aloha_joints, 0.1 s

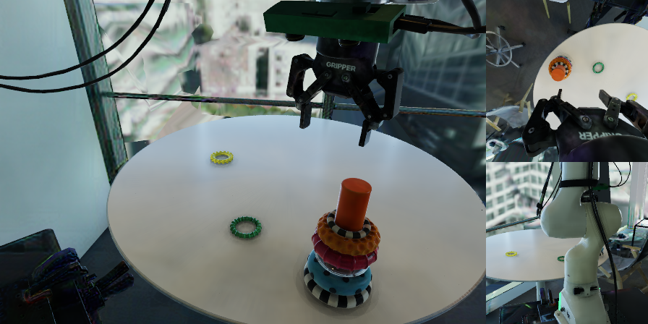R joints -3 8 -18 -115 5 122 -32, 551 -190 240, 1 2 -100, -18 98 2, 88. Camera 191 -426 417, 56 68 -47, 77 -63 0
[-0.045, 0.136, -0.309, -1.999, 0.088, 2.136, -0.561, 1.00]

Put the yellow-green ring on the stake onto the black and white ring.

[0.002, 0.124, -0.285, -2.027, 0.048, 2.150, -0.444, 1.00]
